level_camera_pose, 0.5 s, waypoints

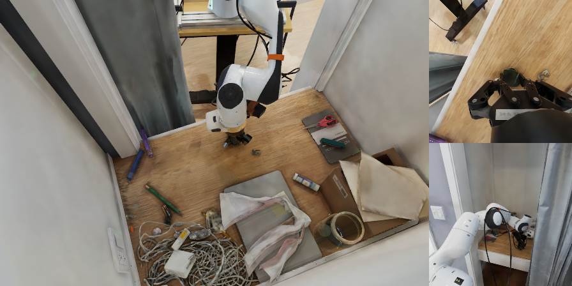R 74 978 515, 9 99 13, 79 1 -61, 47. Camera 993, 0 89 45, 100 0 0
R519744379509599513579501439047

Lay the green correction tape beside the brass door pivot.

R519745376508599512578501438007
